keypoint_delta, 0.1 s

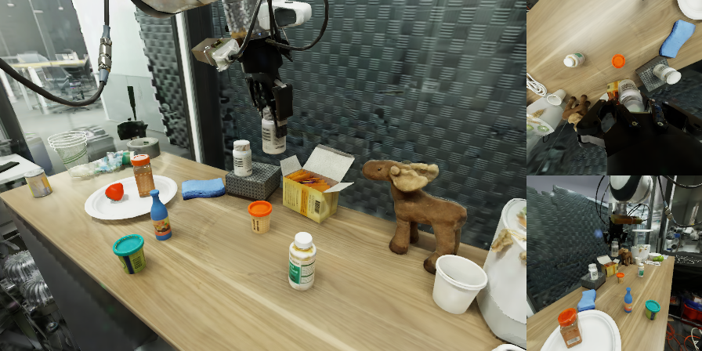R 18 158 517, 16 98 10, -43 -2 90, 47. Camera 373, -1 45 89, 100 2 0

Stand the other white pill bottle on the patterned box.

R509537589480500531514502459
